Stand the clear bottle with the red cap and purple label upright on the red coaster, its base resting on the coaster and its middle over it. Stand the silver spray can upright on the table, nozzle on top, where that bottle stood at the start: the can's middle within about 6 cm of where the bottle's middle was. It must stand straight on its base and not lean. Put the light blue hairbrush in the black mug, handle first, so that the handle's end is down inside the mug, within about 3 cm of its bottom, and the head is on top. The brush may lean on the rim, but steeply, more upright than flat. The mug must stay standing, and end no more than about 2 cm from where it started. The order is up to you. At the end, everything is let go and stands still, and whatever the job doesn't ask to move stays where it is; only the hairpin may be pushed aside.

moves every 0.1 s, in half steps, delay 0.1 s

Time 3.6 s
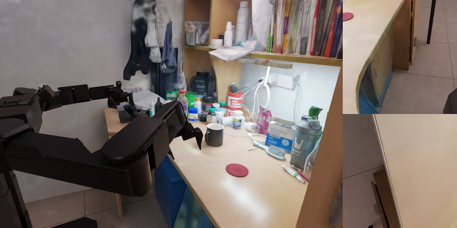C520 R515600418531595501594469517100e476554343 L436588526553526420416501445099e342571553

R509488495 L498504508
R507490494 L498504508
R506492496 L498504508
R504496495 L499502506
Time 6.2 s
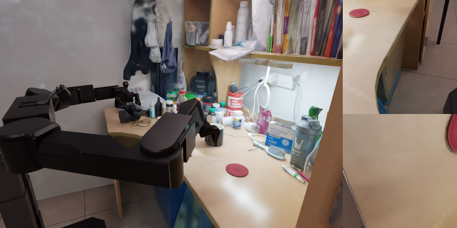C520 R532599424531595503593469520100e495553348 L446589530558527423420500440099e351571551

B517490507
B517490507
B517490506
B517490507
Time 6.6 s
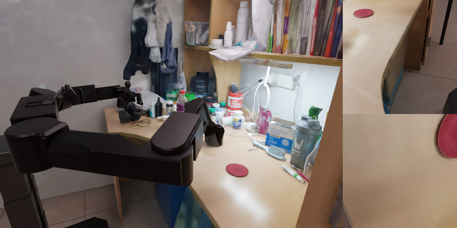C520 R536599426531595503593469521100e501553350 L449589531559527424421500439099e354571551

B518490507
B518490507
B518490507
B518490507
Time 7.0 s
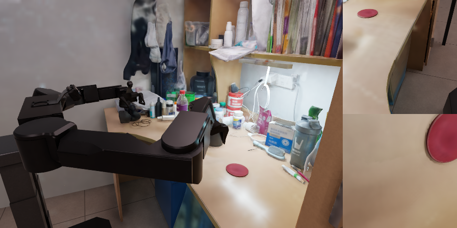C520 R540599429531595503592469522100e506553352 L452589532560527425422500438099e356571551

B517489507
B517489507
B517489507
B517490507
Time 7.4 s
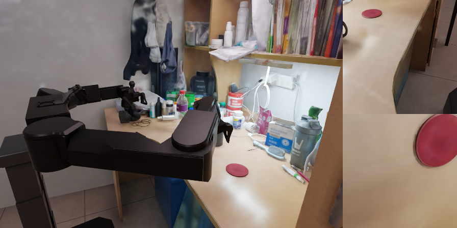C520 R545599431531595504592469524100e512553354 L455589533561527426423500437099e359571550

B518490507
B518490507
B518490507
B517490507
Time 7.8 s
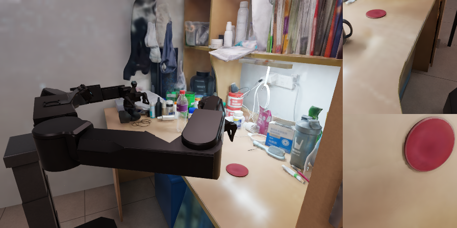C520 R549599433531595504592469525100e517553355 L458589534562527427424500435099e362571550

B517490507
B517490507
B517490507
B518490507
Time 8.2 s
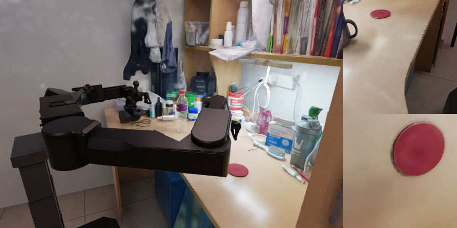C520 R554599436531595505591469526100e523553358 L461589536563527427425500434099e365571550

B518490507
B518489507
B517489507
B517489507
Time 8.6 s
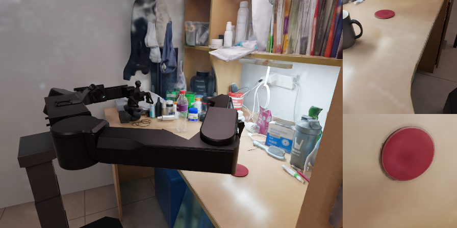C520 R558599438531595505591469527100e528553360 L464589537564527428425500433099e367571550

B517490507
B517490507
B518490507
B518490507
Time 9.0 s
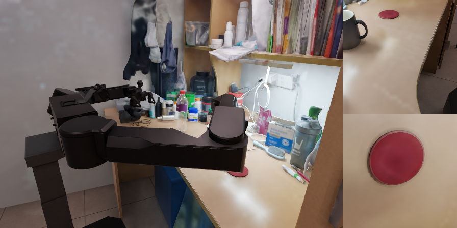C520 R562599441531595506591469529100e534553362 L467589538565527429426500432099e370571550

B518490507
B518490507
B517490507
B517489507
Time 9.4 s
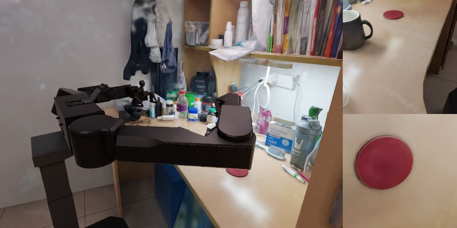C520 R567599444531595506590469530100e539553364 L470589539566527430427500431099e373571550

B517489507
B517489507
B517490506
B518490507
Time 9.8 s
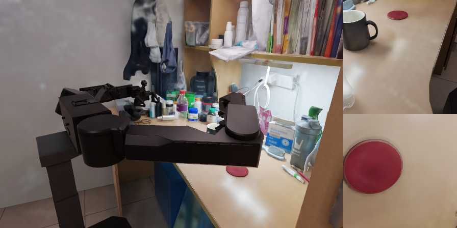C520 R571599446530595506590469531100e544553366 L473589541567527431428500430099e376571550

B518490507
B518490507
B517490507
B517490507
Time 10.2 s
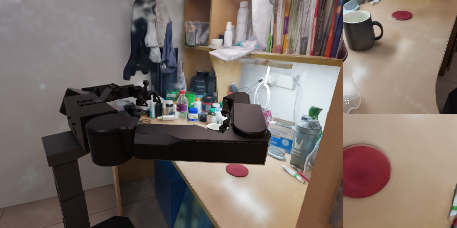C520 R575599449530595507589469532100e550553369 L476589542568527432429500429099e379571550

B517490507
B517489507
B517489507
B517489507
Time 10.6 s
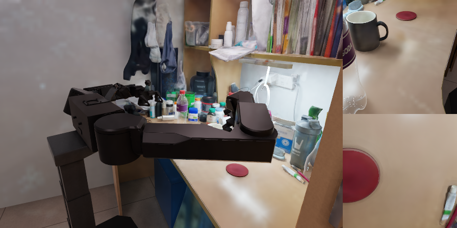C520 R579599452530595507589469534100e555553371 L478589544569527433430500428099e381571550

B518490507
B518490507
B518490507
B517490507
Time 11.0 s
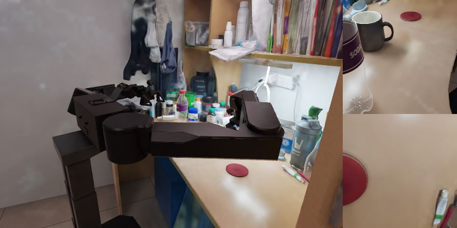C520 R583599455530595508588469535100e560553374 L481589545570527434431500427099e384571550

B517490507
B517489507
B517489507
B517489507
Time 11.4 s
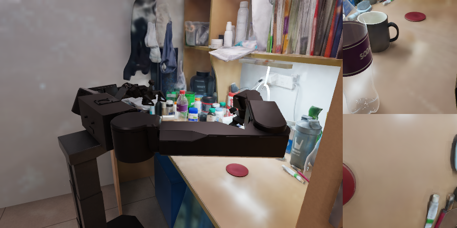C520 R587599458530595508588469536100e565553377 L484589547571527435432500426099e387571550

B518490506
B518490507
B518490507
B517490507
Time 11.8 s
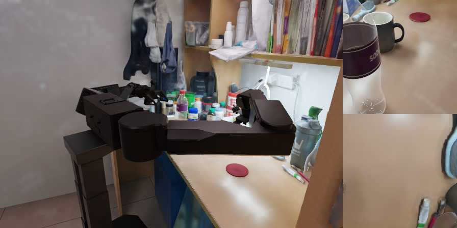C520 R592599461530595509587469537100e571553379 L487589548572527436433500425099e390571550

B517490507
B517490507
B517489507
B517489507
